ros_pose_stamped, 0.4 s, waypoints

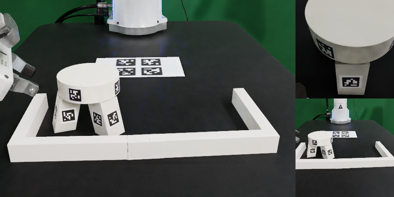R 575 -208 94, -20 77 -61, 97 25 1, 61. Camera 1094 -73 305, -89 8 -44, 10 100 -1
pose: {position: {x: 0.5746, y: -0.2084, z: 0.0943}, orientation: {x: -0.547, y: -0.712, z: -0.272, w: 0.346}}
gripper: {position: 0.0607}

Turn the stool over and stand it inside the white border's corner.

pose: {position: {x: 0.5751, y: -0.2085, z: 0.0961}, orientation: {x: -0.546, y: -0.713, z: -0.270, w: 0.347}}
gripper: {position: 0.0623}
